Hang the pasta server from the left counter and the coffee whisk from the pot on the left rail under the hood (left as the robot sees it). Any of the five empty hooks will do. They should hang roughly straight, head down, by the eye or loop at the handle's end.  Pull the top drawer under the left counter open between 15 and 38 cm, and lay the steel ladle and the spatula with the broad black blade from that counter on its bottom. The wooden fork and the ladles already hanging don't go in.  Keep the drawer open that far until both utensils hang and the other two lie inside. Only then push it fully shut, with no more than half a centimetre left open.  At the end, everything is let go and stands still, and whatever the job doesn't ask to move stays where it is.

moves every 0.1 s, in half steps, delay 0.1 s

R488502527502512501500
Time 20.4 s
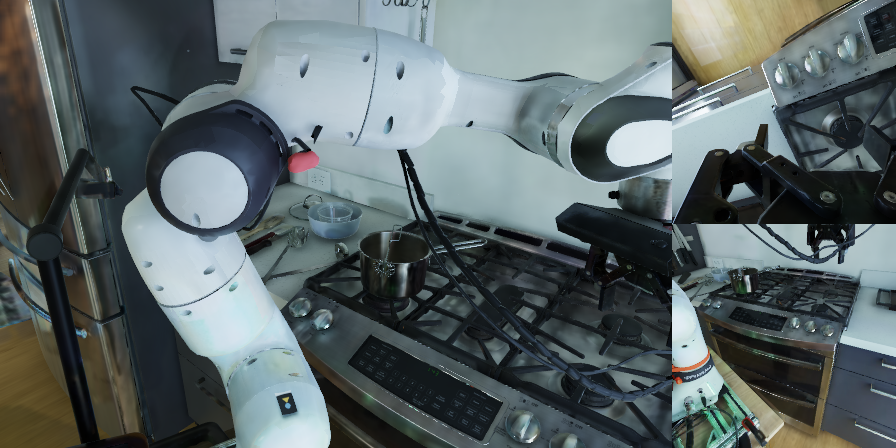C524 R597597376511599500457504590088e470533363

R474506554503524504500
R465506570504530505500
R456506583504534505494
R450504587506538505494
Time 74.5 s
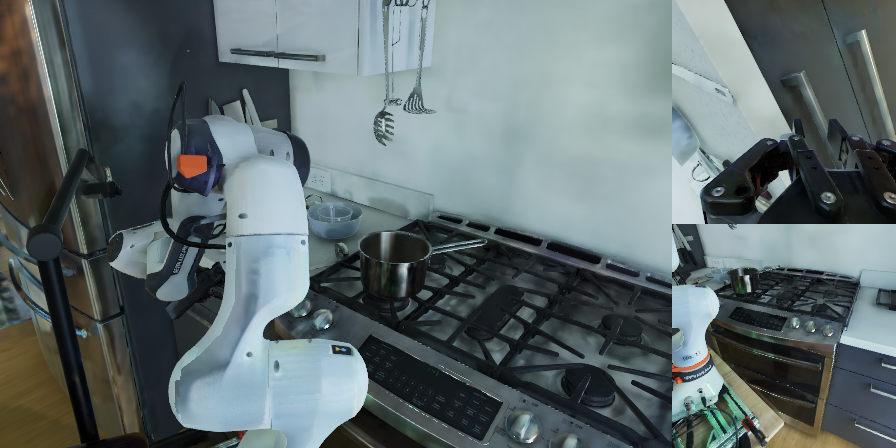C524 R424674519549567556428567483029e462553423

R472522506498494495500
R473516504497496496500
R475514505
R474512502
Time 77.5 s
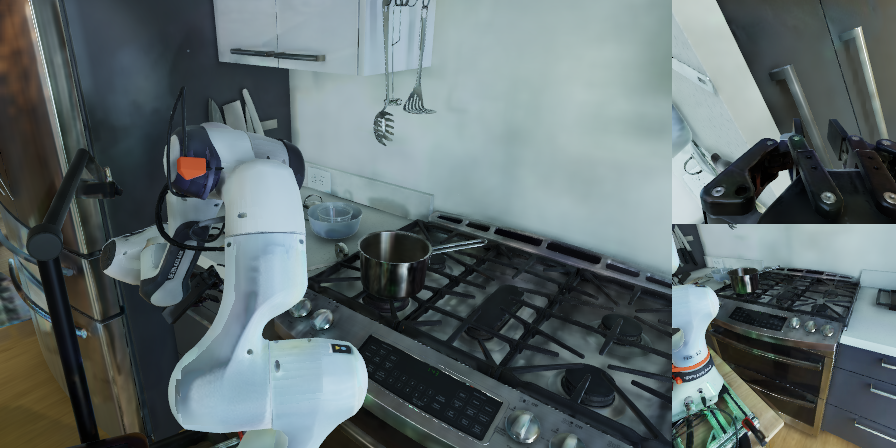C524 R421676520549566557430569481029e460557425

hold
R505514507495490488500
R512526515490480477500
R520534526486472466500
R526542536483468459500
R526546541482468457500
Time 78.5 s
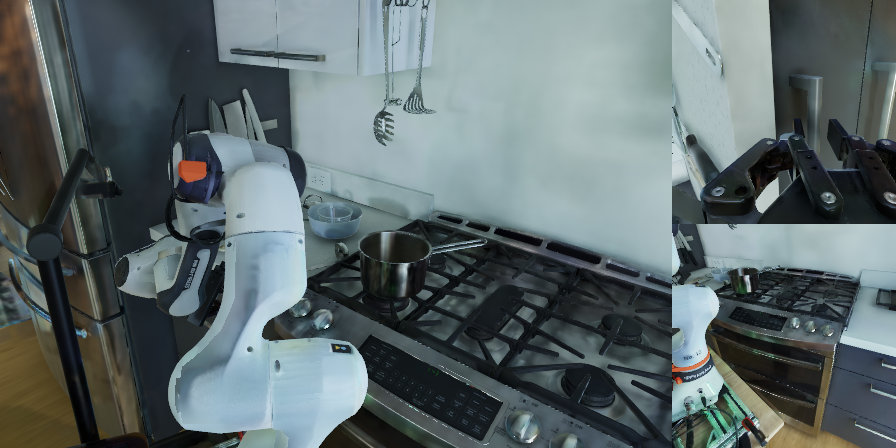C524 R429683525552560561459580456029e460561429

R491514525501496494500
R489510521501498494470
R490510519503498495470
R491510518503498495473
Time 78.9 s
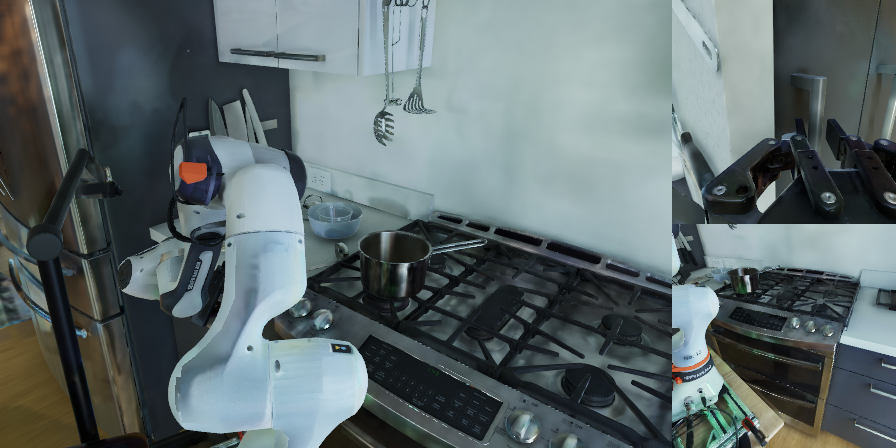C524 R429684526552559561461580455017e460562430

R491510518503500495483
R491512518502500496486
R492512516501500498486
R491512518501498498486
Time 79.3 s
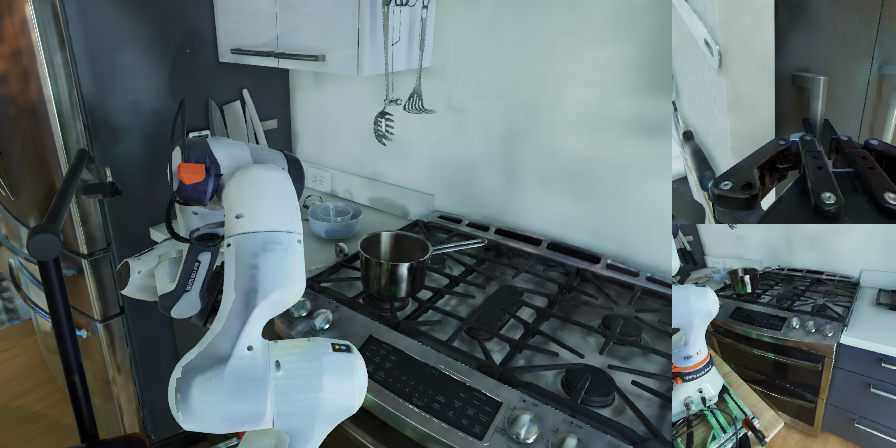C524 R429684526554558561462582456013e459562430

R491512518
R491512518
R491512518
R491512518
R485512510498498504490
R480512503495498504490
R471512491492498507490
R459512479487498511490
R444512461482498518490
R427514441476498524490
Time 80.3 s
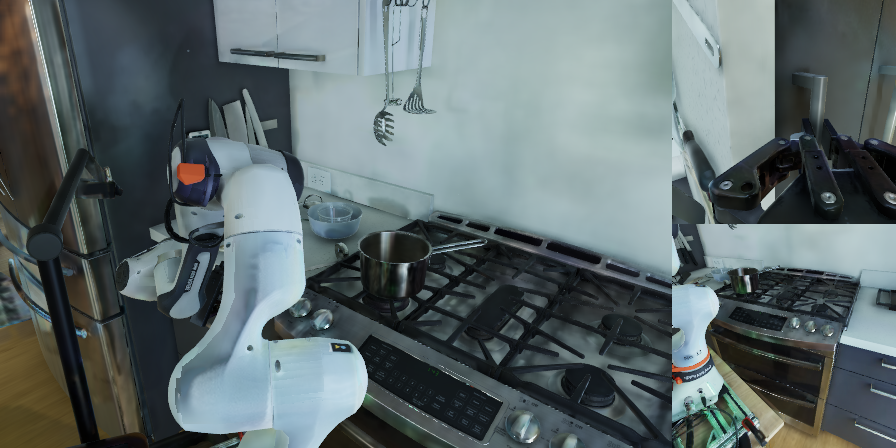C524 R429684526554559560462581455014e459562430

R409514420472496528490
R393514403467496532490
R402514412473494529490
R396514405472494532490
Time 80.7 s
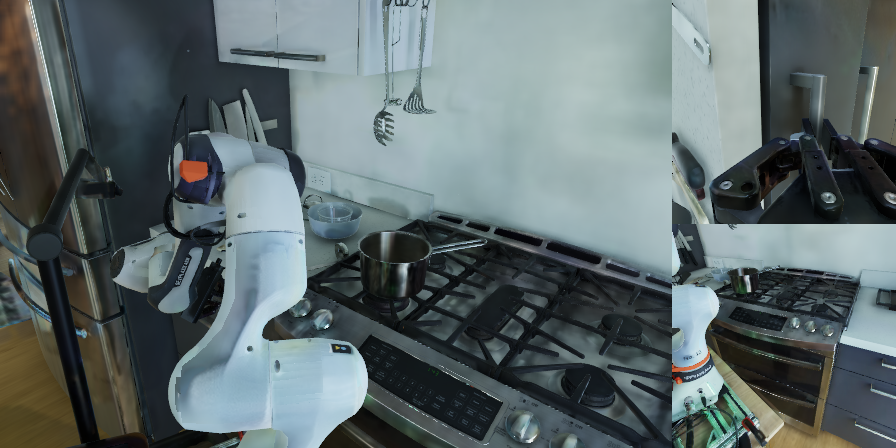C524 R422684518550569552455572448013e460560429

R392514400471492534490
R399514408472492532490
R396514402471494534490
R391516397470494536490
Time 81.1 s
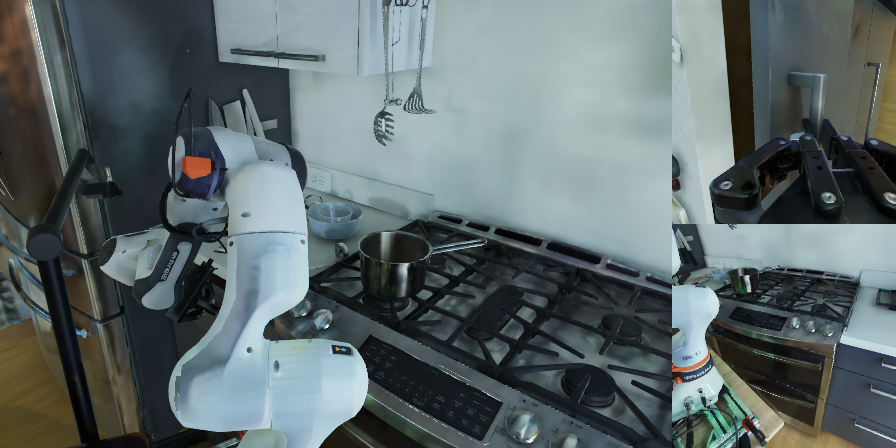C524 R414684509544578544449562441013e461557427

R399516404473494533490
R395516399472494535490
R390516395469494538490
R397516403471494534490
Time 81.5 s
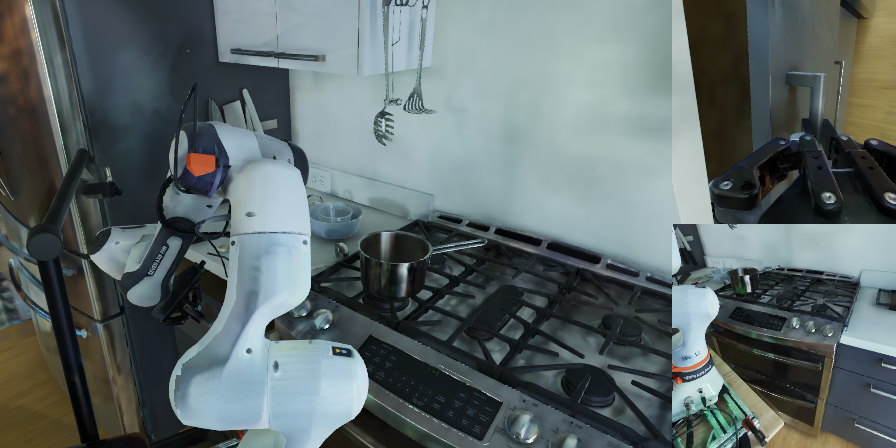C524 R406684500536586535444550435013e462555425

R394516397470496536490
R391516393469496538490
R398516401472496535490
R396516398470496536490
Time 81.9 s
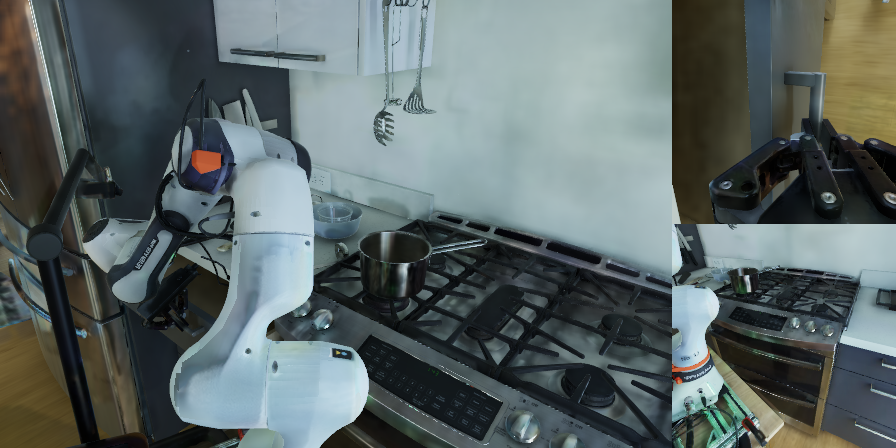C524 R399684492528592527440539430013e464554424

R397516399471496534490
R400516402471496534490
R416516419478498529490
R422516425479498527490
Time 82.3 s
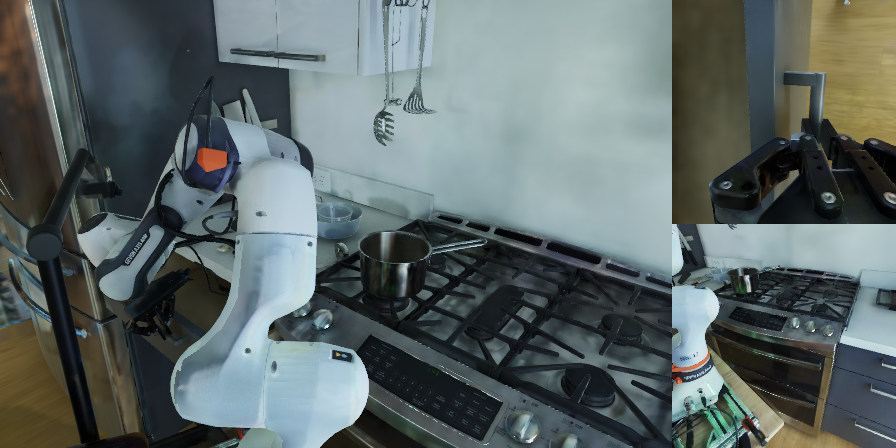C524 R391684483520596518437526427013e465554424

R428516430480498526490
R431516434480498526490
R433516438481498524490
R435516439482498522490
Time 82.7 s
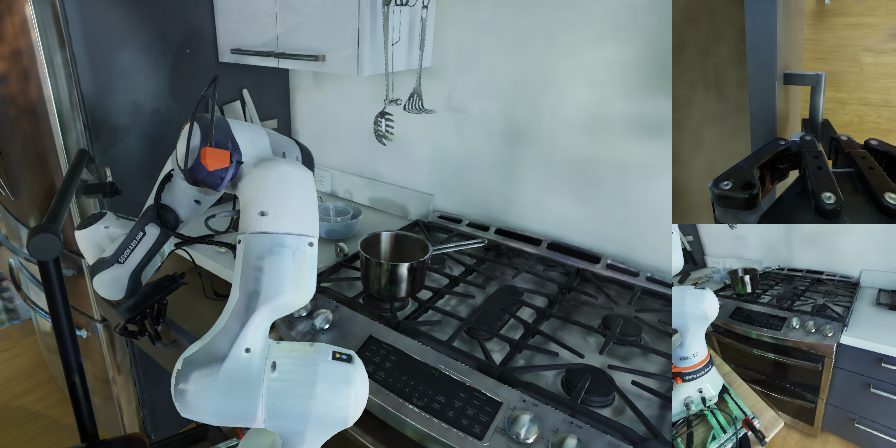C524 R388684480515598514436521426013e465554424

R436516441482498522490
R436516441482498522490
R438516442482498522490
R438516442482498522490
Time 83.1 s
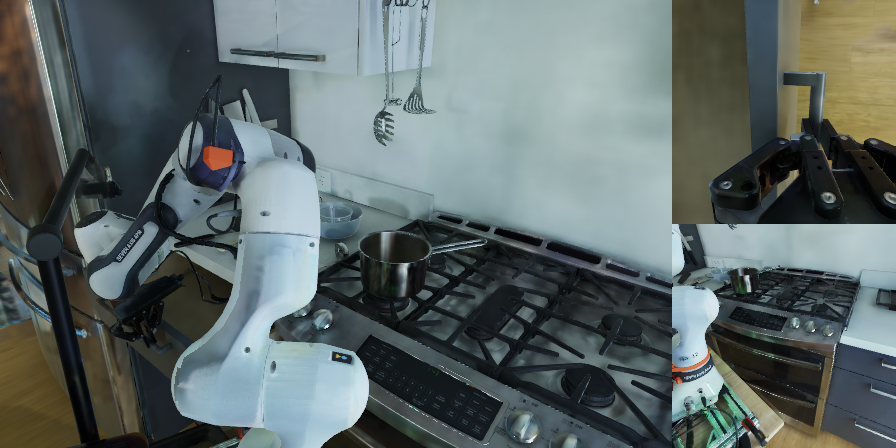C524 R386684477513598511436517425013e466554424

R442516447485498519490
R445516451486498518490
R449516455488498519490
R451516456489500517490
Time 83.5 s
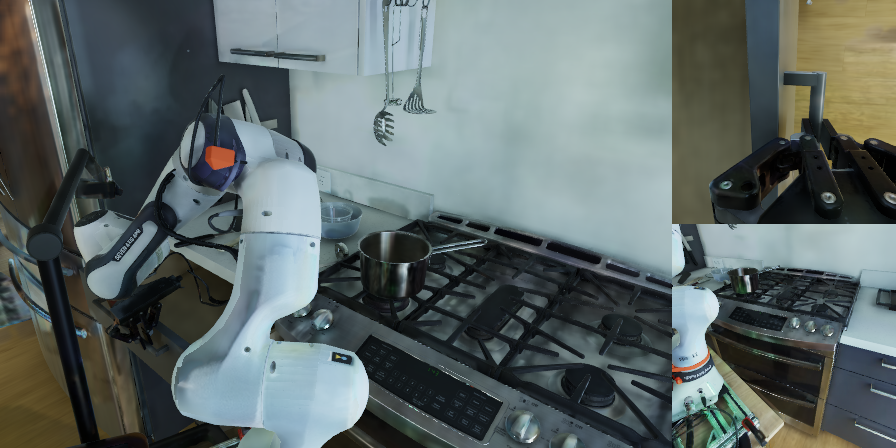C524 R385684476512599510436515425013e466554424

R452516459489500517490
R452516459489500517490
R452516459489500517490
R452516459489500517490
R440516446489500517490
R430516431489500517490
R430516431489500517490
R432516435489500517490
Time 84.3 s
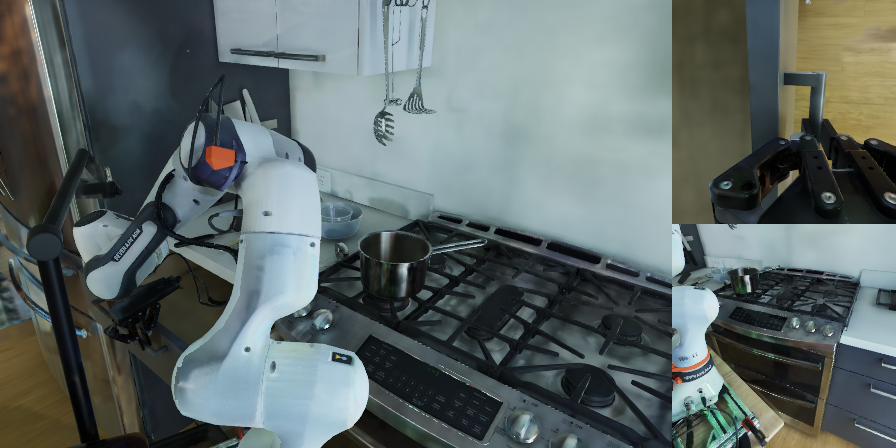C524 R383684475511599510436515425013e466554424

R449514451492500511490
R468510470495500506490
R483506484498500504515
R497502496501502498515
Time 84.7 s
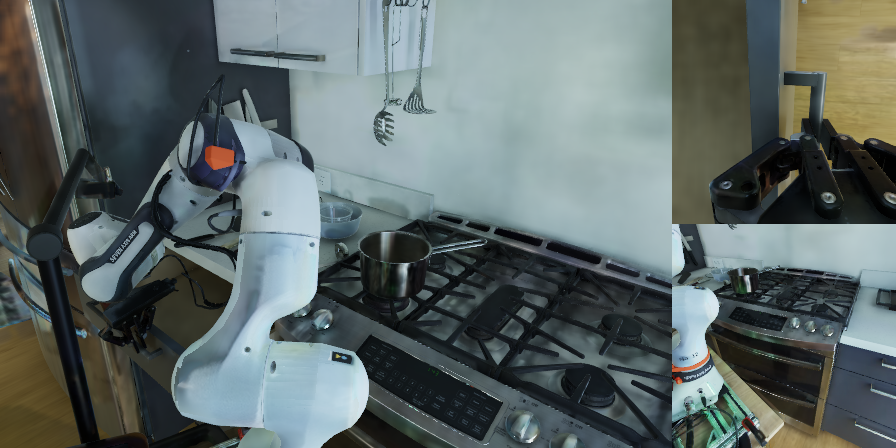C524 R382684473511599509436514425017e465554424

R497498496501502498514
R498492499501502498507
R499458502502502513500
R501424503505500530500
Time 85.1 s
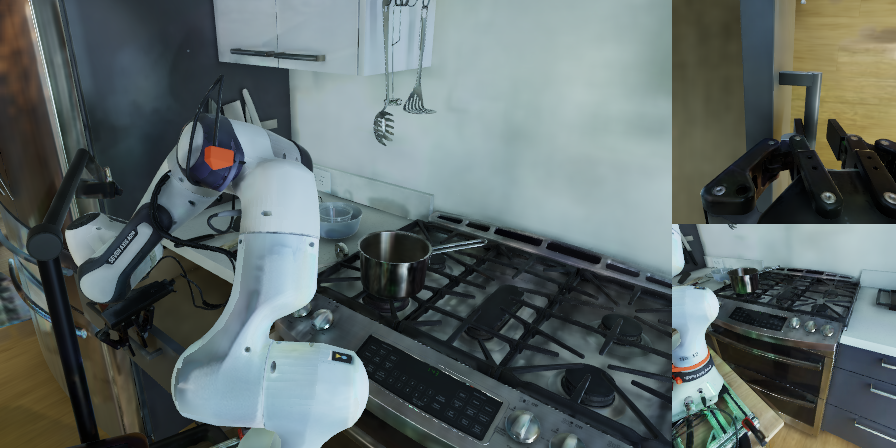C524 R381684472510599509436514424028e467553423

R504396505505502541500
R521382502508502545500
R549398506509512534500
R569420507508522523500
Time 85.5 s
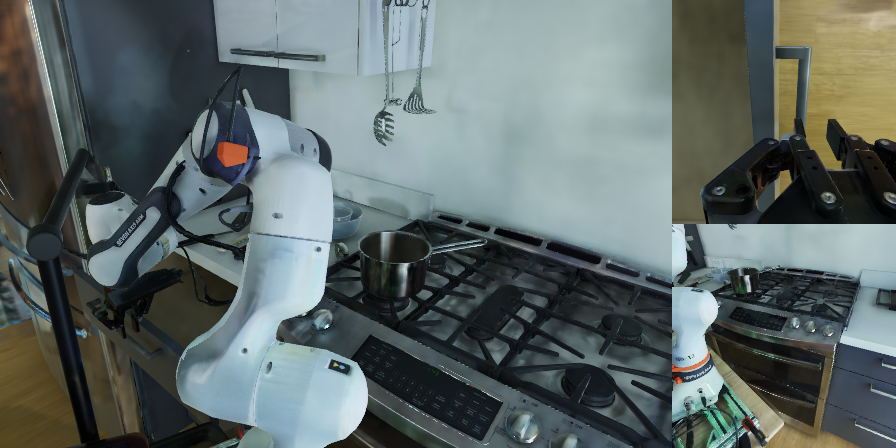C524 R378669475486599509434498425028e473547416

R587450514506534510500
R596468524504544502500
R601478531501550498500
R601480535499552497500
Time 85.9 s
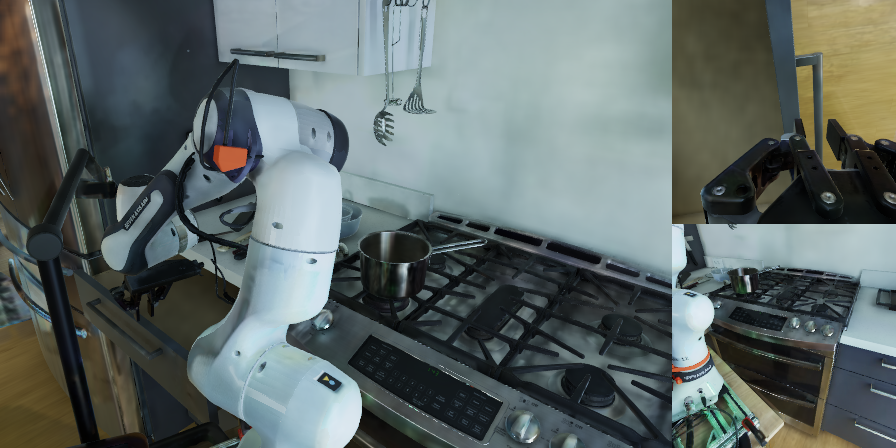C524 R390662478483598510422493438028e477540405

R600480537499554497500e454468412
R599482539500556496500e442472413
R601482540499556493500
R603480541500554491500
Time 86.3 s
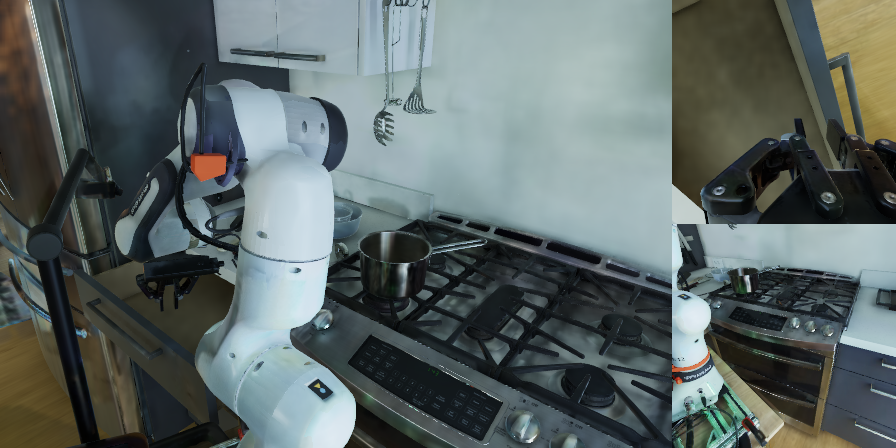C524 R404660484484598511407489464028e474537396

R606480543498554490500
R608482543498556490500
R581486531499544493500
R576484531497544494500
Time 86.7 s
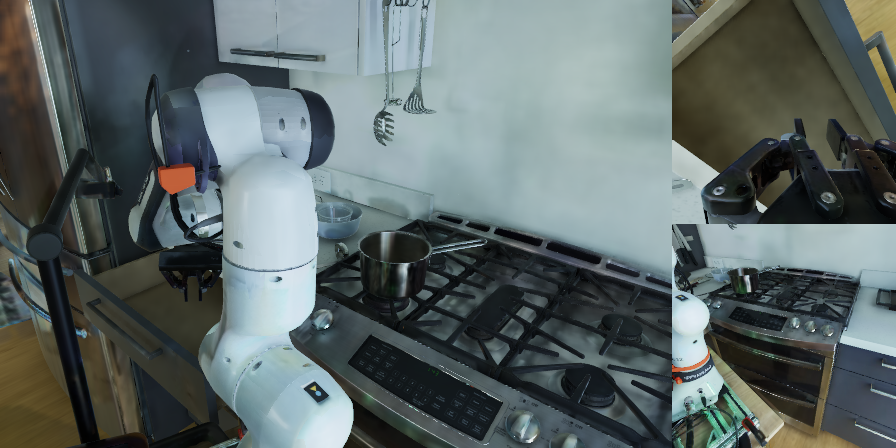C524 R417658490489599513402491485028e471535392

R576482536496546495500
R563482531496538495500
R570480539496540495500
R577480543495544497500
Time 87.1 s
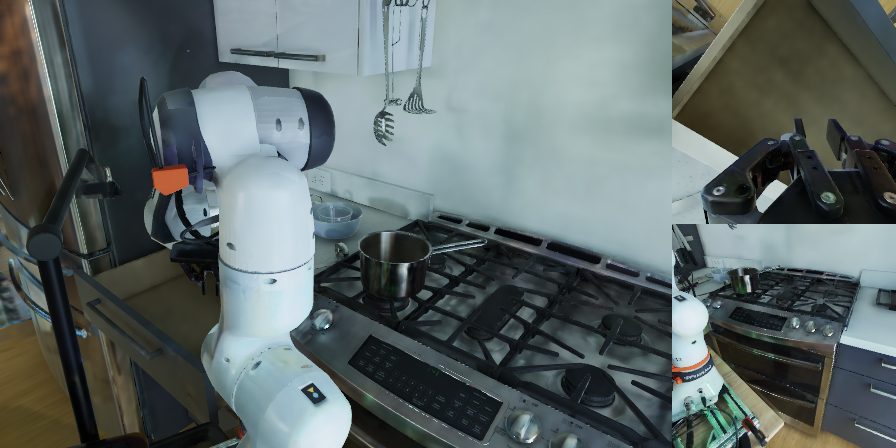C524 R426656495492599512400492504028e472535392

R563484535495538497500
R566484542494540499500
R569486545493542501500
R557488541493536501500
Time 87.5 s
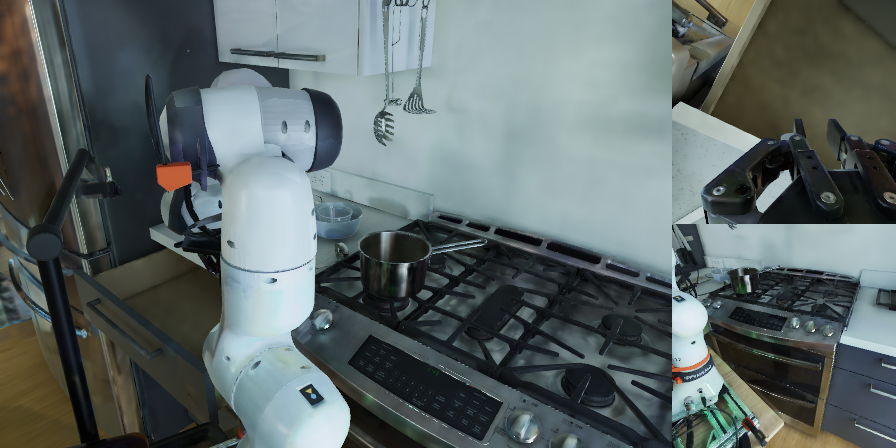C524 R435655500496599512402493520028e475536393

R562488546492538503500
R566488551492542503500
R555488545494538503500
R557488550494540503500
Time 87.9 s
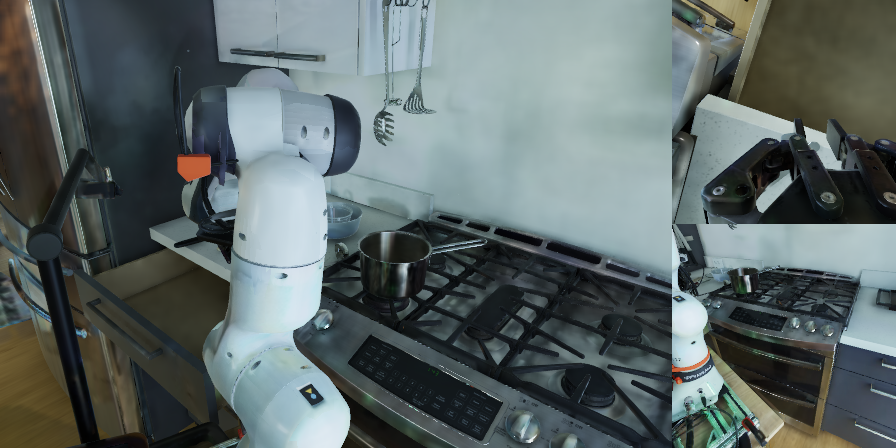C524 R445653506497599510407494537028e481537398

R558488553492542503500
R550488547493536501500
R553488553492538503500
R559490556492540503500
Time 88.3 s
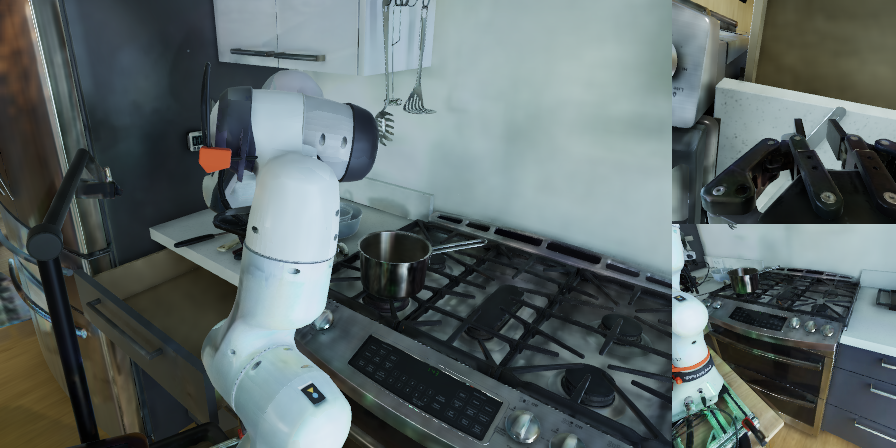C524 R454652513498600508415494552028e486539402

R553490553495538502500
R558492558495540502505
R561492559493542501505
R553492553493538501500
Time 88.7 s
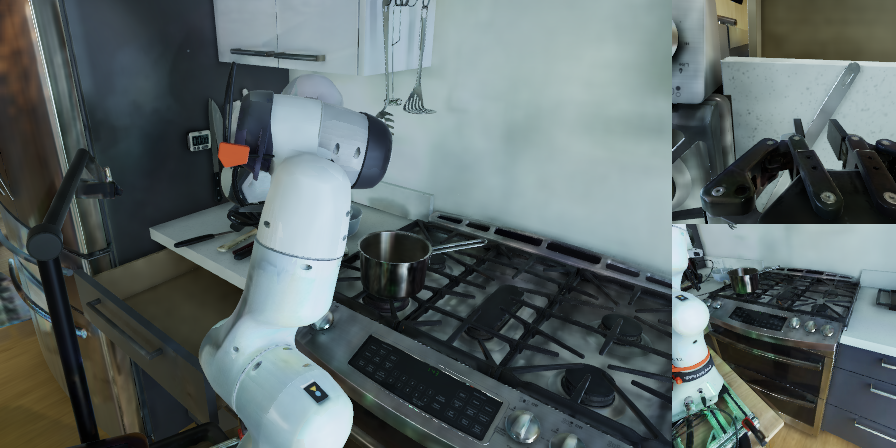C524 R464651520500600506426495567033e491543407

R558490558492538503500
R556492557492538503500
R555492554493538501500
R537494542495528502500
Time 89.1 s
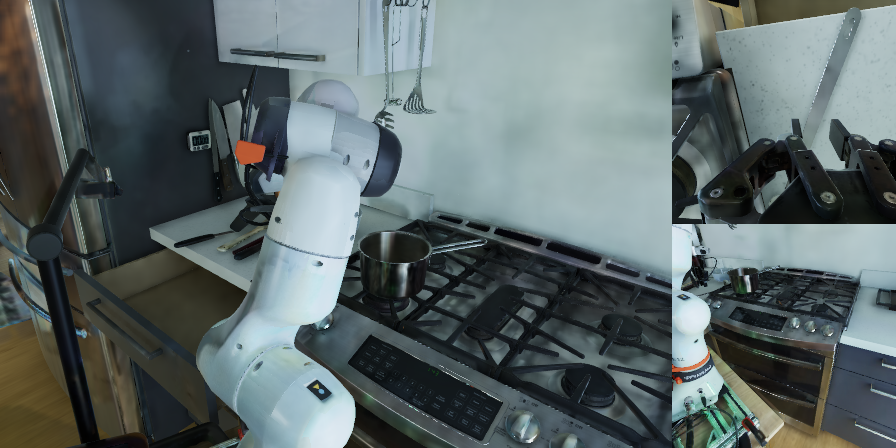C524 R473649527500600504439497579033e495546412

R531496536496524500500
R526496532496522500500
R525494529496522500500
R524494526496520500500
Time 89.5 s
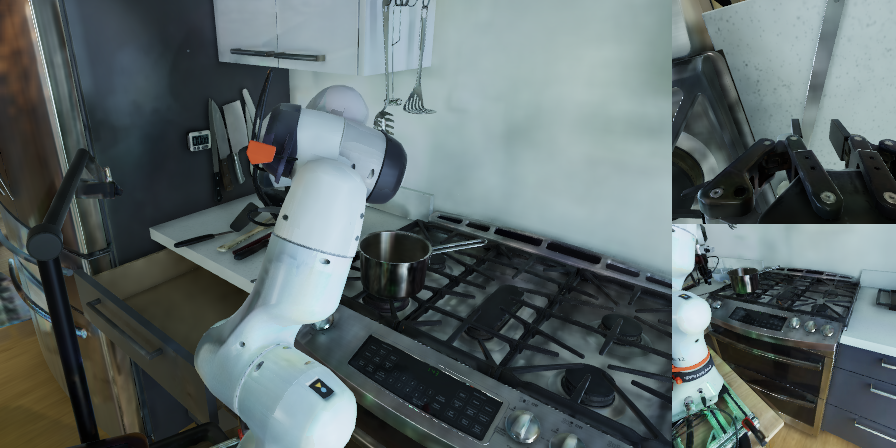C524 R477649531499600502446498584033e497550416

R524494524497516501500
R521496520498516499500
R519496519496514498500
R518496516496514498500
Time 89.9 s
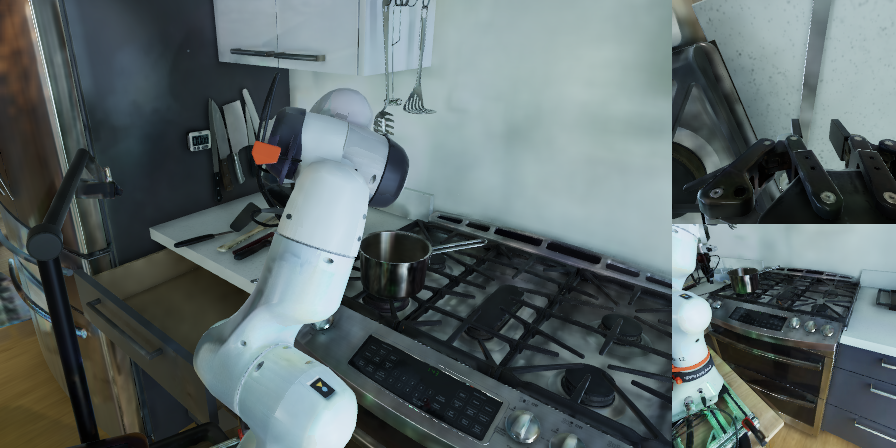C524 R480649534499600502452498587033e498551418

R518496518496514498500
R515496515498512499500
R510498512498510499500
R507498508498508499500
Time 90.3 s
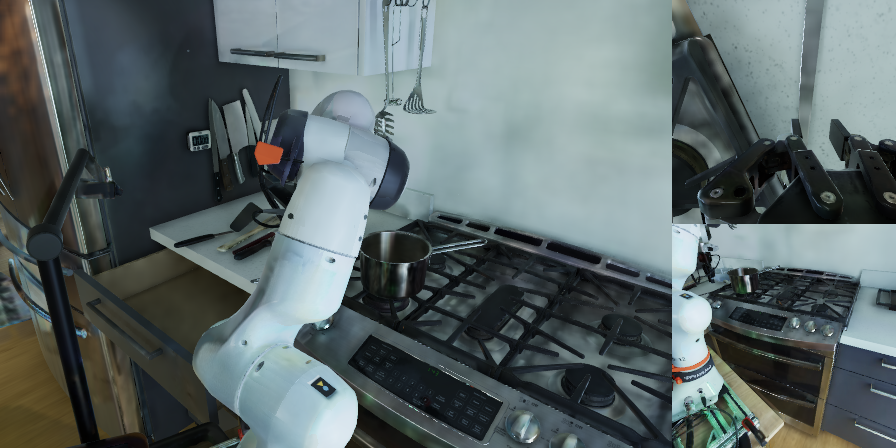C524 R482648536499600501454498589033e499552419

R504498505498506499500
R504498505498506499500
R505498503496506498500
R505498503
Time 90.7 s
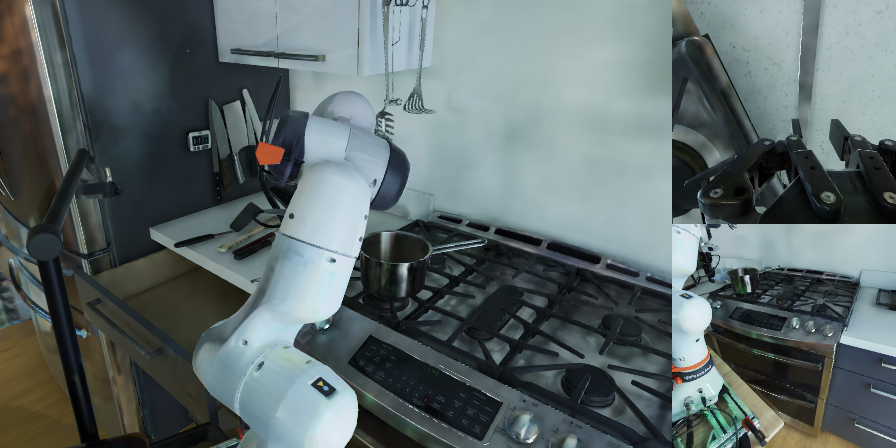C524 R482648536499600501455499590033e499553420

R503500504
hold
hold
hold
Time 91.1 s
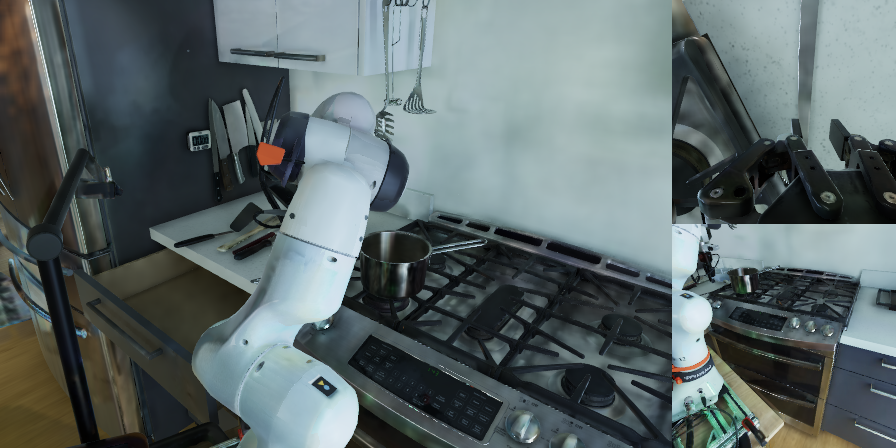C524 R482648536500600500457500590033e499554421

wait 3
R502528496
R502552496
R501562494
R499566497
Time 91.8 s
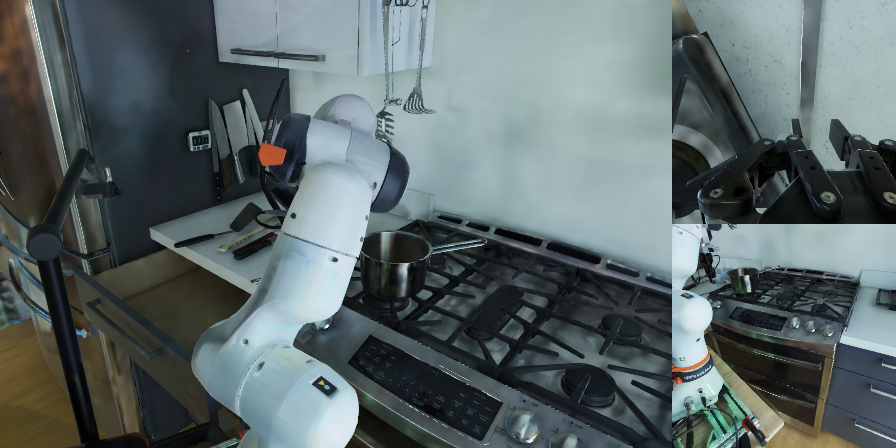C524 R483652536500600498457502590033e499555422

R497560501
R496542503
R495532502506498501500
R495528502506498501500
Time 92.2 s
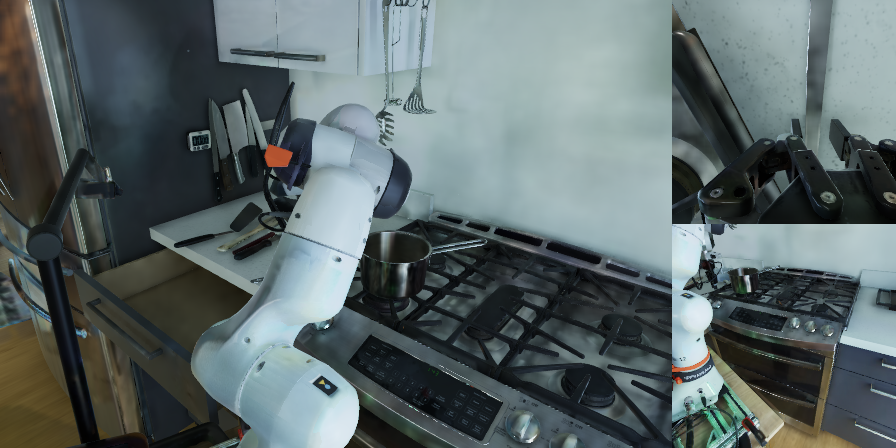C524 R483660536500600497457502590033e501557424

R496520500506500501500
R497520501
R497520501
R497522501
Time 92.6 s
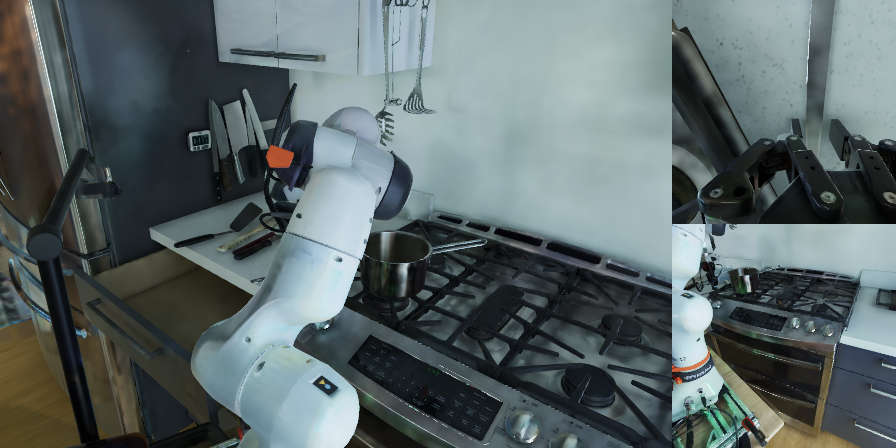C524 R483662536500600498457502590033e501558424

R496522500
R496522500
R496520500
R500500500500500500500
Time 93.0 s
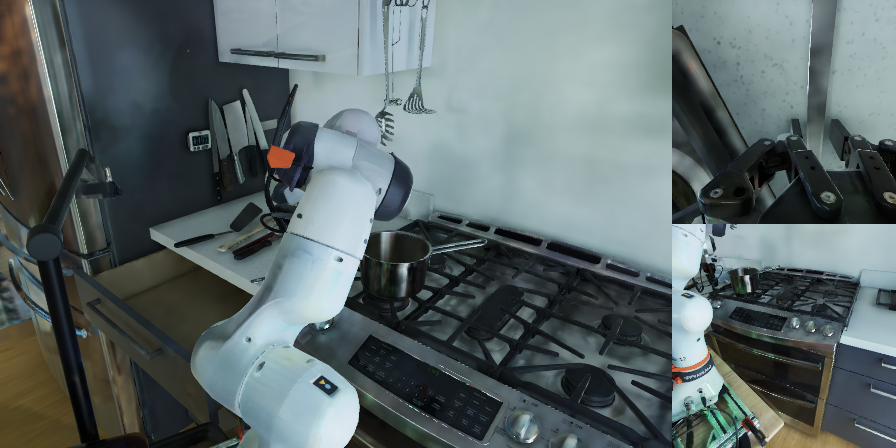C524 R483663536500600498457502590033e501559425

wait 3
R500506500
R500512500
R500514500
R500514500
R500514500
R498514499500500500467
R498514499500500500467
R499514497500500500470
R500514496499500502479
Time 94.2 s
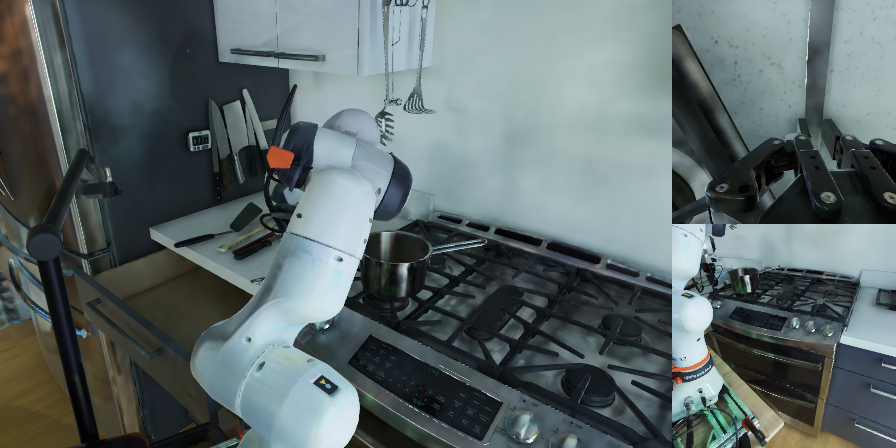C524 R483663536500600498457502590017e501559425

R502514496499500502483
R502514496499500502483
R502514496499500502483
R502514496
R502514496
R502514496
R502514496
R502514496
R502514496
R502514496
R502514496
R502514496
R502514496
R502514496
R502514496
R500474496
R499432497
R488412493499492502490
R471396491501484503490
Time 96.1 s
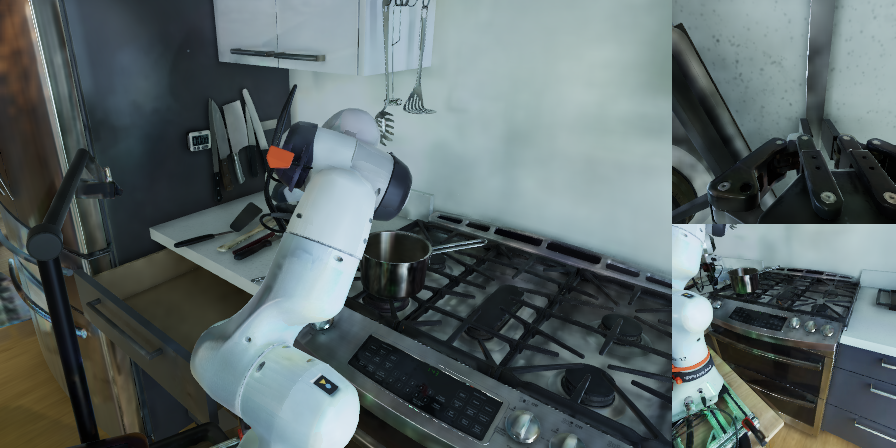C524 R483661536501600498457503590017e500558425

R446408478501470503490
R431430468501460503490
R419454460498452504490
R414474453498448504490
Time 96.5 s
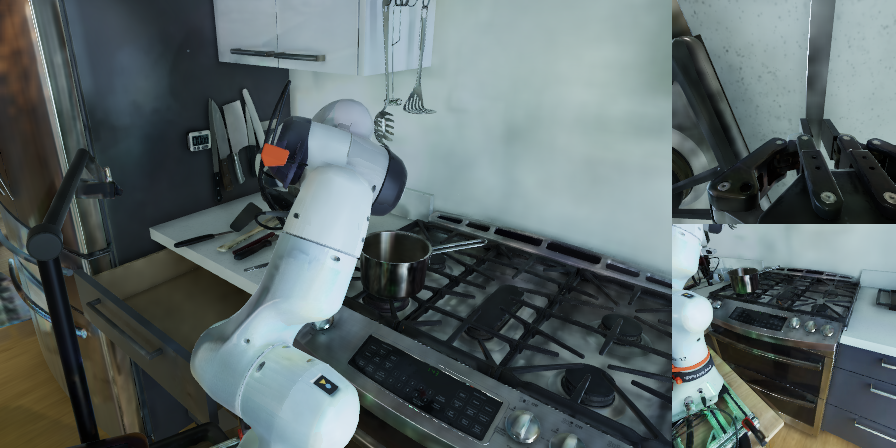C524 R475652536500600498443502582017e498556423

R414484448498446504490
R414486448501446503490
R416484449502444501490
R418482454504444500490
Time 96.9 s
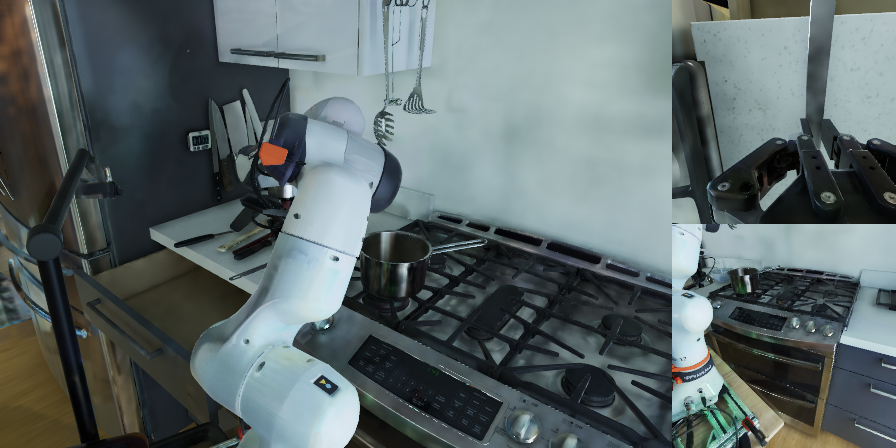C524 R459653529498600495422502562017e496554422

R419482457506442501490
R419484460507442499490
R421486461507442499490e469470473
R422488463507444499490
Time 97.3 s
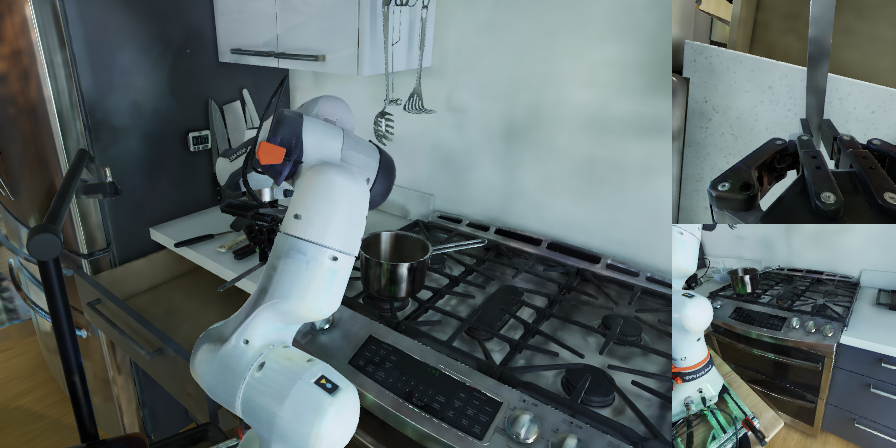C524 R448654525498600495409500542017e494554422

R422486463507444499490
R422484463507444499490
R422484463509442500490
R421486465509442500490
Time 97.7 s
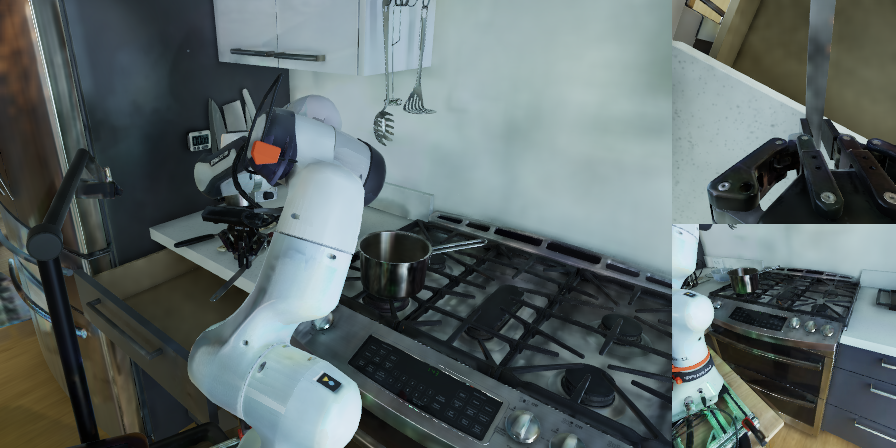C524 R435655520498600494401499517017e491553423

R420488467508442502490
R419490469508442502490
R417492470507442504490
R414494470507442504490
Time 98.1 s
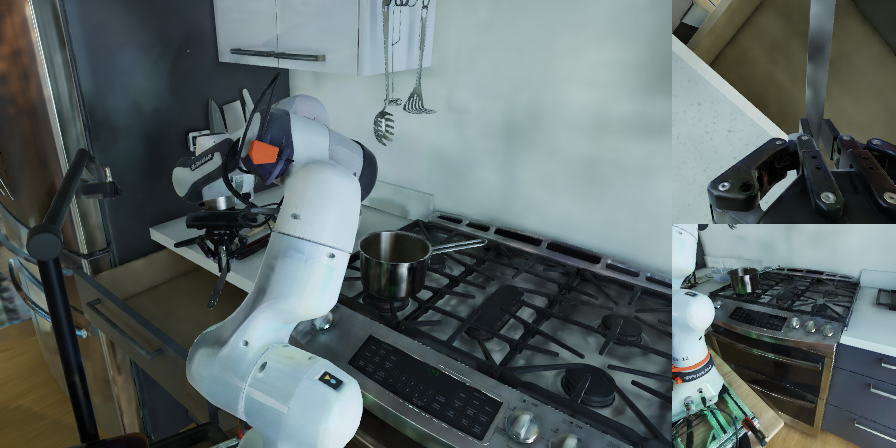C524 R421655514500600495401499486017e487553423

R413496472504442505490
R410496473504442505490
R412500474504444505490e478506511
R416502476503444506490e477510513
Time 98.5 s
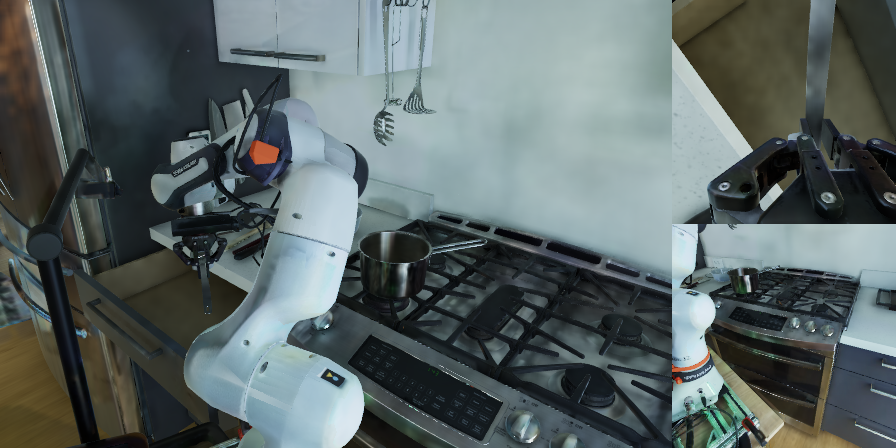C524 R409657508500600495408498460017e484555426

R422510481503446506490
R427520489505448507490
R441540496505454507490
R450560501503458506490
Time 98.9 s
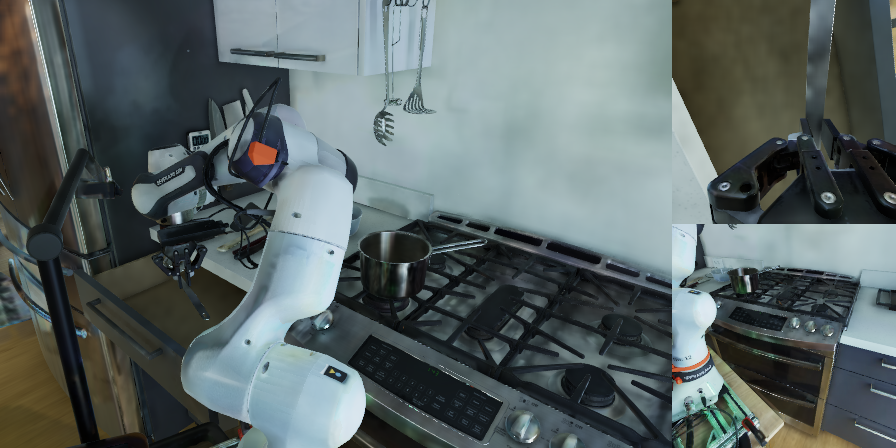C524 R399663504501600495420498439017e482559429

R465546506503470506490
R477554510503476506490
R484558514505478507490
R489566517506478505490
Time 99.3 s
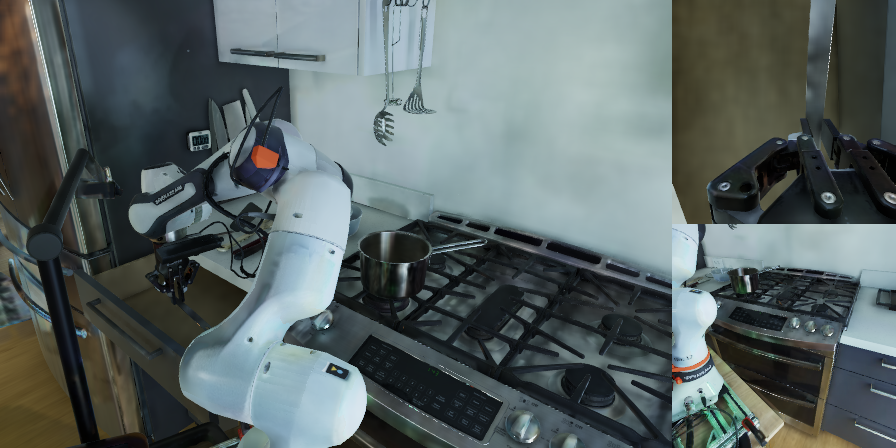C524 R397673503501600494427497432017e481564434

R488574514506480505490
R487580511504484505490
R485580510503486506490
R485550512505488507490
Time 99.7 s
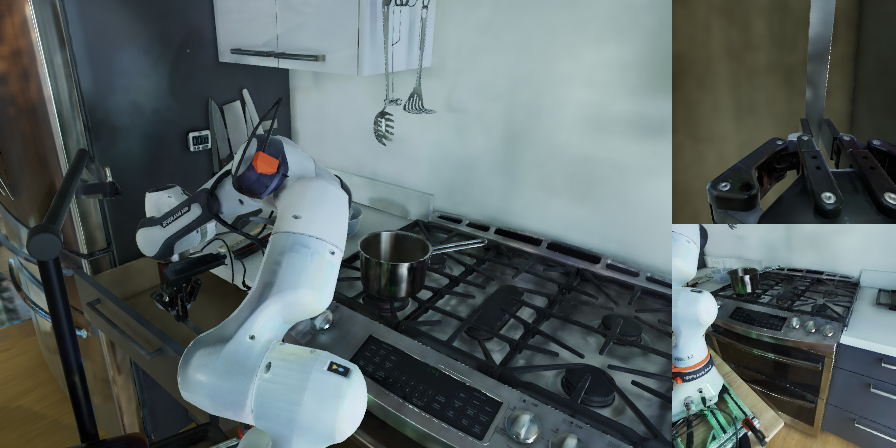C524 R397688503501600494432497427017e480570438

R485548515505492507490e486520513
R485544519506494505490e483518511
R487542520507494504490
R484538518506494505490
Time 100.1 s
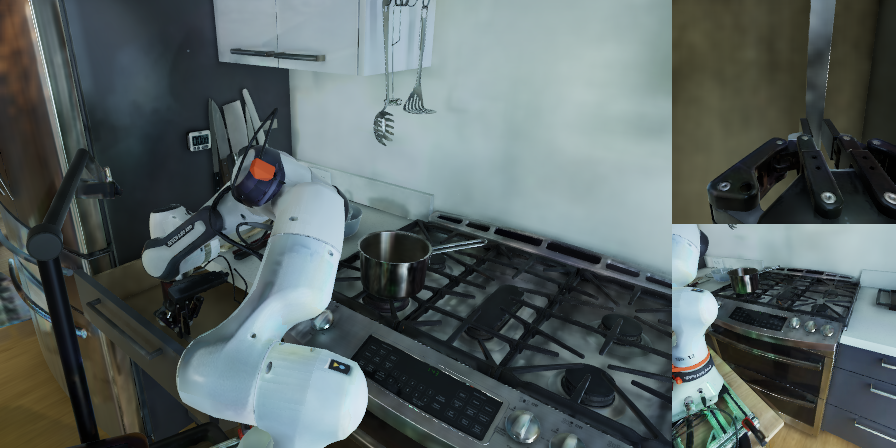C524 R397699503501600494433496426017e478575442

R484520518506496505490
R485512519506498505490
R487508520506498505490
R487504520506498505490
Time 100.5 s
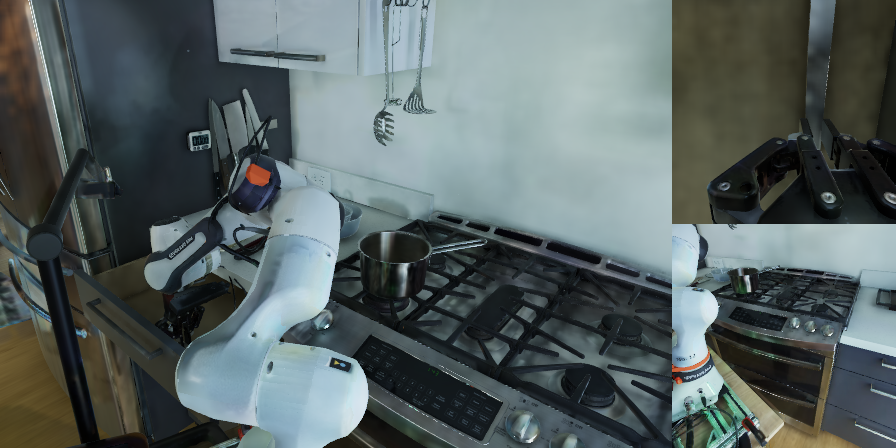C524 R397705503501600494434496425017e477579443

R485502519506498505490
R484494518506498505490
R484494518508498506490
R485494519508498506490
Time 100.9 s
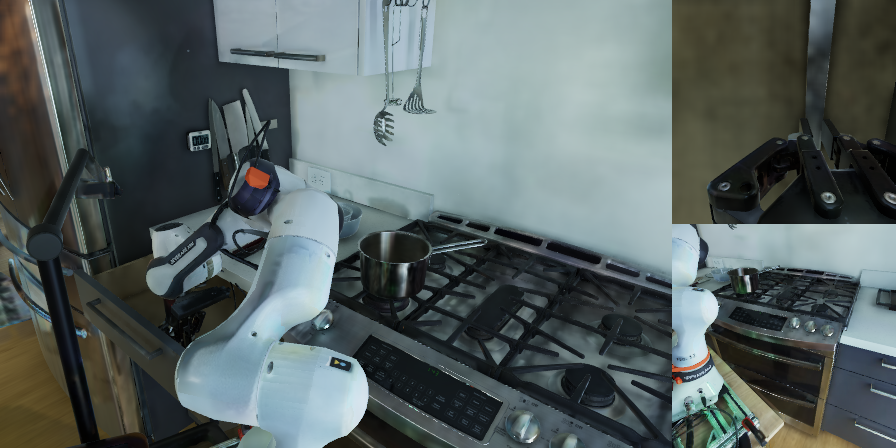C524 R397709503501600494435496425017e476581444

R485496519506500505490
R486492518506500505490
R487494516506500505490
R488496514506500505490
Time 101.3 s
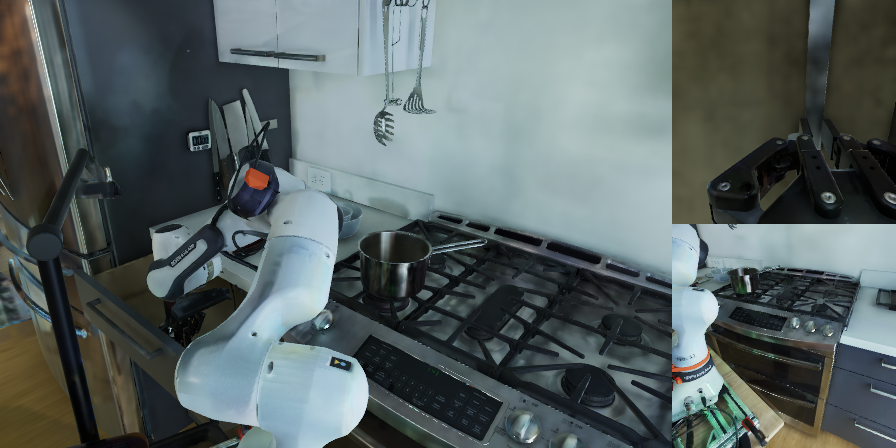C524 R397709503500600494435496424017e476581445

R488496514504500505490
R488494514504500505490
R488494514504500505490
R489494512504500505490
R489494512504500505490
R489494512504500505490
R489494512504500505490
R489494512504500505490
R490494511
R490494511
R493494510
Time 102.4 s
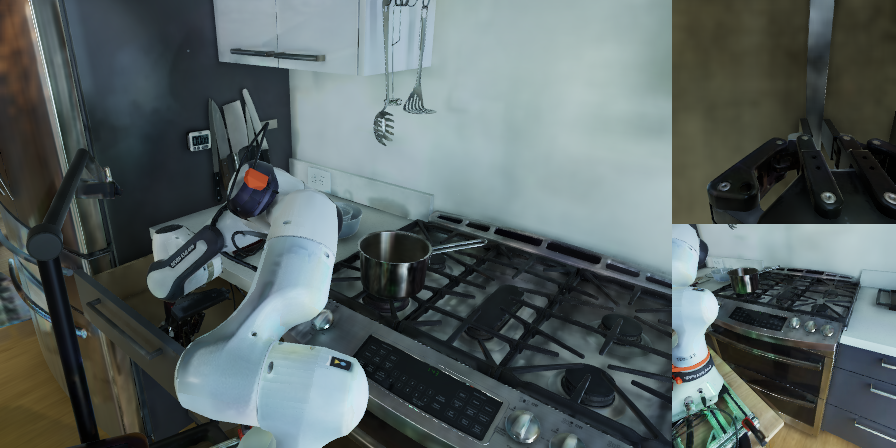C524 R396710504499600495435496424017e476582445

R494494508
R495494504
R498494504
R500496500
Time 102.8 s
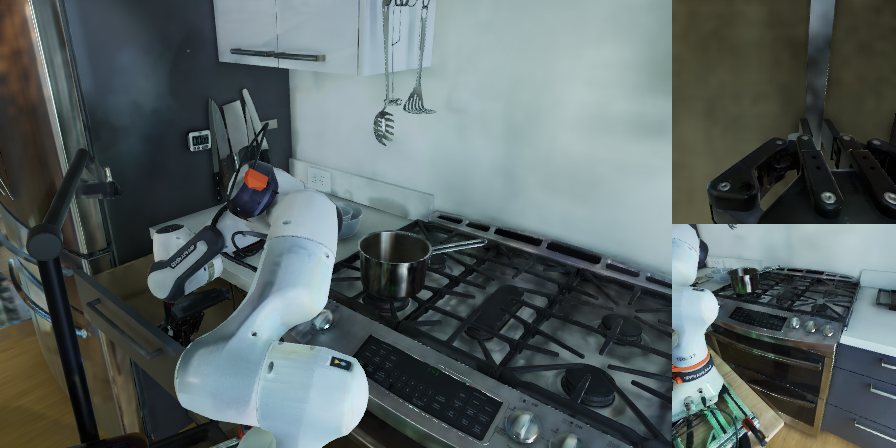C524 R395709505498600496435496424017e476582445

R500496500
R503496499
R503496499
R508496493501500498517
R511496488501500498517
